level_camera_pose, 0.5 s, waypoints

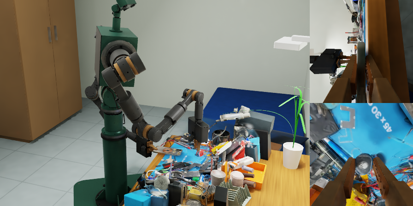R 219 853 1659, 0 100 0, -39 0 92, 20. L 3 912 1744, 62 0 -79, 0 100 0, 8. Base. Head -30 60. Camera 922, 0 34 94, 100 0 0
R555713665500600500461500592020 L501728686562500421500600500008 B500500500 E500500

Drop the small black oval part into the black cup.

R556701685501600499423501564008 L501728686562500421500600500000
